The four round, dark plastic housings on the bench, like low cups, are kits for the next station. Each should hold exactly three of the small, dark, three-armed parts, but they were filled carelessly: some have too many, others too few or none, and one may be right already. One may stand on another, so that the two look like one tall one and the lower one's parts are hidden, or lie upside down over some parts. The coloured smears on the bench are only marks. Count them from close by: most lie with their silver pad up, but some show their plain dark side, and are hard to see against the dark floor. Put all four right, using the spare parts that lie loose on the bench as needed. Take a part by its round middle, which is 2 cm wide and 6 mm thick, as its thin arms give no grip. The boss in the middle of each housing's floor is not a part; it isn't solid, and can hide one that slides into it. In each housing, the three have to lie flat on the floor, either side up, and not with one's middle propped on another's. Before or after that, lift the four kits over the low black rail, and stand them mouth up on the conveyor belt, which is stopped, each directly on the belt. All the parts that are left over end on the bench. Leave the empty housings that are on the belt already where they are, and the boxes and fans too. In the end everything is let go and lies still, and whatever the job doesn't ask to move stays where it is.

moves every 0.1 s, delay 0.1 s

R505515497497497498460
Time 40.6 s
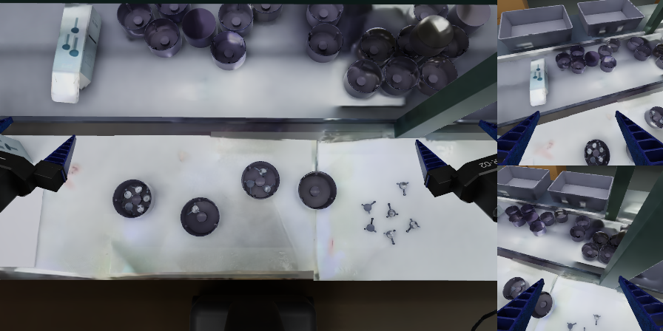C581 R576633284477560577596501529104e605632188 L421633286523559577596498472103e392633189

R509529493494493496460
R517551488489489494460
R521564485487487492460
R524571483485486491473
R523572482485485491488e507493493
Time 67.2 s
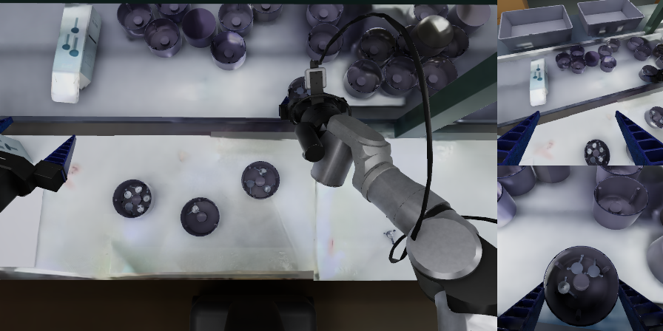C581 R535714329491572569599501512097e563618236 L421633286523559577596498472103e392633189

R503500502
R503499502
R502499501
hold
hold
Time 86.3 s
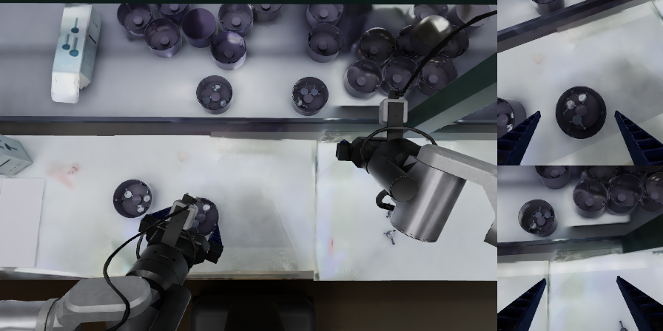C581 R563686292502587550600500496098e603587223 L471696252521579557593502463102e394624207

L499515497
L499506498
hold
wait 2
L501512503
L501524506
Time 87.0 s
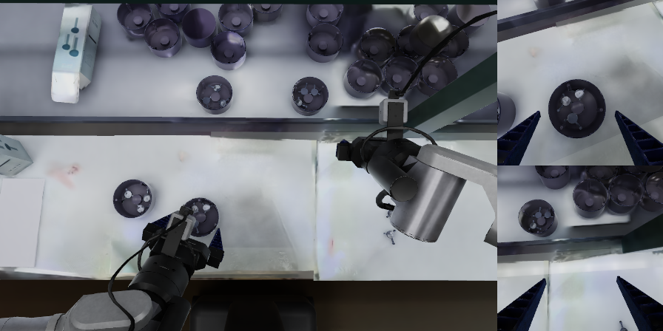C581 R563686292502587550600500496098e603587223 L471702251523576561594499465102e394629201

L499526506
L500521506
L501513504500500501471
L500507502500500501471
L500502501500500500482
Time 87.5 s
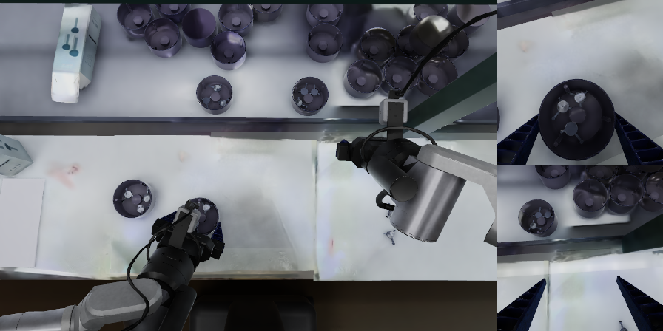C581 R563686292502587550600500496098e603587223 L472711254522576561594500465086e396632201

L499502500499500500488
L499491500499500500488
L499479500500500500488
L501482501
L501493501
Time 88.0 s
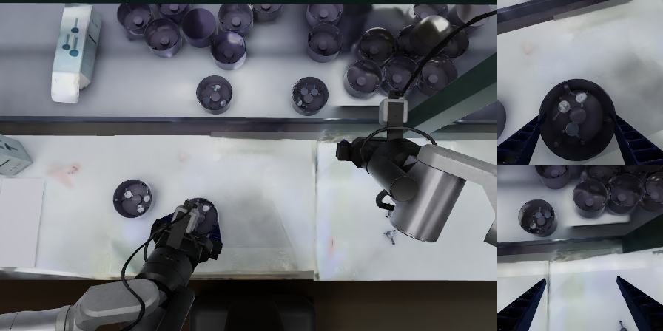C581 R563686292502587550600500496098e603587223 L472706253523576560594500465086e395631202

hold
hold
L495499514500498500490
L491499528500497500490
L484496551501494501490
L479496563501492501490
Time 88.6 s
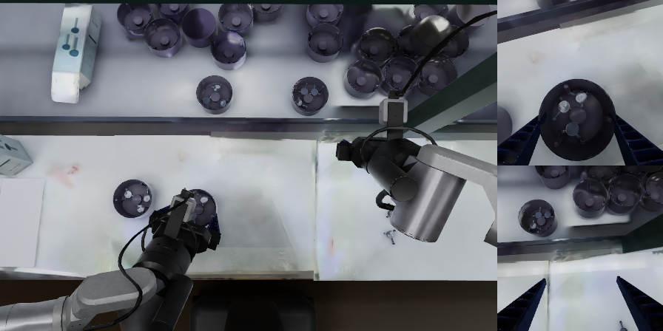C581 R563686292502587550600500496098e603587223 L469706263520578560595499469086e396629206

L477494572502492500490
L477495571501492500490e513496520
L477494572501491501490e517500521
L478495571501490500490
L476495571501491500490
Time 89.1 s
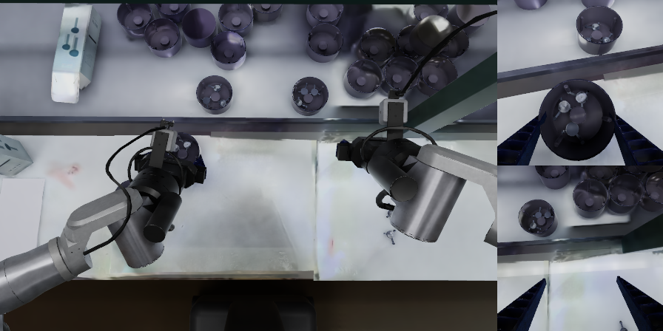C581 R563686292502587550600500496098e603587223 L459705298511577563599499483086e404625217

L475495571501491500490
L476498568501491501490
L478503563501491501490
L484516541500494500490e543506517
L488526521500496500490
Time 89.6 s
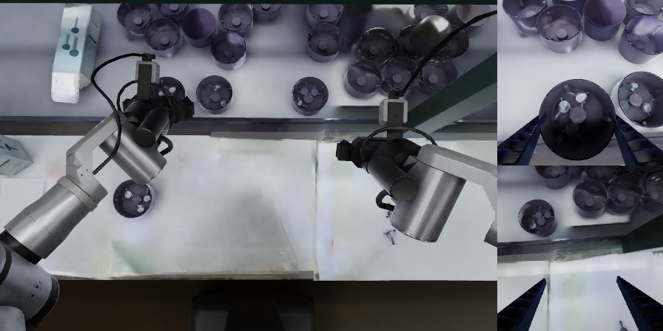C581 R563686292502587550600500496098e603587223 L450706329503576564600500495086e420624230

L493526505500497500490
L495516501
L498507501500500500514
L500503500499500500512
L500500501500500500509
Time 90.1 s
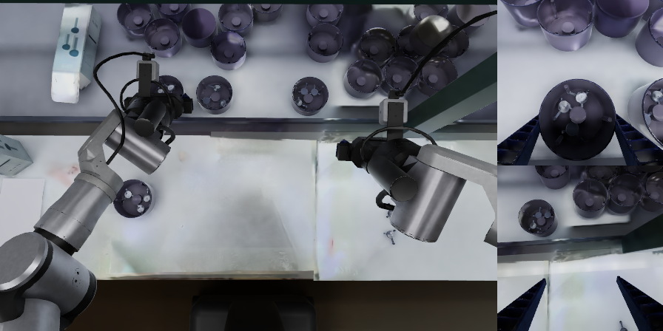C581 R563686292502587550600500496098e603587223 L448714330502577564600500497097e429627231

hold
hold
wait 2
L500487495
L500473490
L499462478
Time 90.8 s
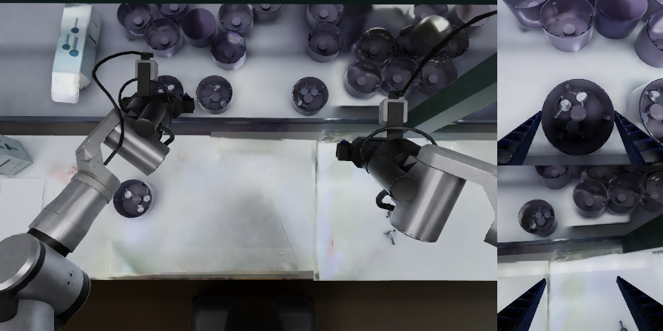C581 R563686292502587550600500496098e603587223 L448711329501577564600500498097e425626229

L501459467502501500500
L495476450504501500506
L493495436506501499506
L488507427505501499500e458514442
L489504428505501499500e465511440
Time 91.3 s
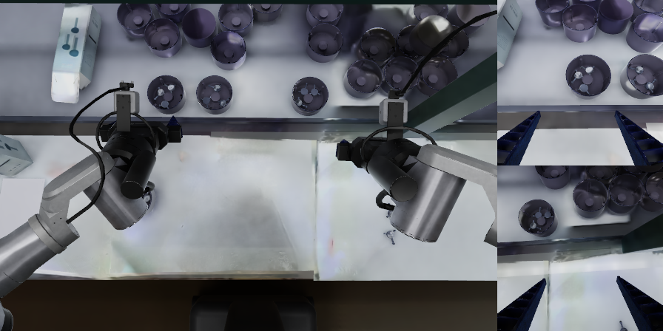C581 R563686292502587550600500496098e603587223 L442699307501572569600501498102e400624215

L487502429505499499500
L486503429505500500500
L487503432505500499500
L487504435505500499500
L491503451503500500500e493496453
